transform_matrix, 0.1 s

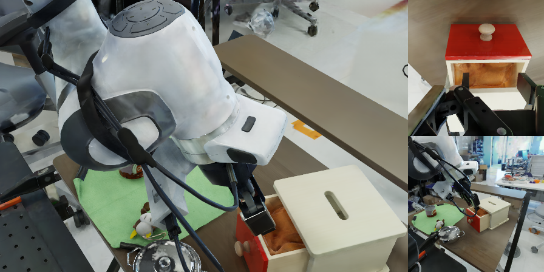R 568 -133 131, 38 -13 -92, 34 94 0, 63. Camera 271 -428 614, 43 63 -64, 83 -56 0
matrix: -0.863 0.337 0.376 0.568 0.310 0.942 -0.132 -0.133 -0.398 0.003 -0.917 0.131; gripper: 0.063

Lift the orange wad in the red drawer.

matrix: -0.861 0.337 0.382 0.570 0.308 0.942 -0.136 -0.137 -0.405 0.000 -0.914 0.132
